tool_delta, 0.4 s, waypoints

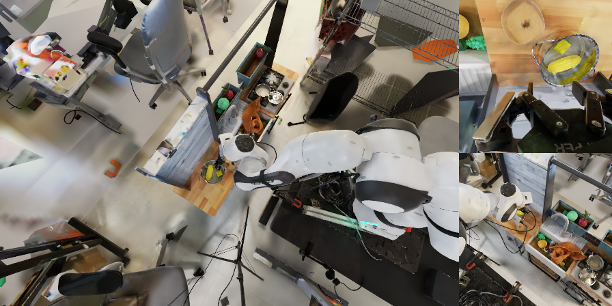R -61 905 211, -34 94 4, -44 -12 -89, 67. Camera 1152, 0 96 27, 100 0 0

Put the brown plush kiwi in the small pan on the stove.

R527485486489503456509
